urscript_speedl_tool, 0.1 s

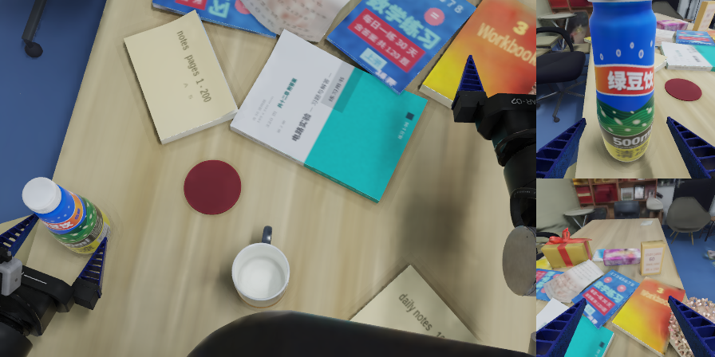R 304 646 364, 1 26 97, 100 3 -2, 103. L -279 804 189, 34 28 90, 94 0 -35, 103. Camera 883, 0 95 31, 100 0 0

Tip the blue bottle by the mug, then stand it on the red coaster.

speedl(in_tool([0.000, 0.000, 0.000, 0.00, 0.00, 0.00]), a=5) # right
rq_move(0) # right
speedl(in_tool([-0.003, -0.003, 0.077, 0.00, 0.00, 0.00]), a=5) # left
rq_move(0) # left
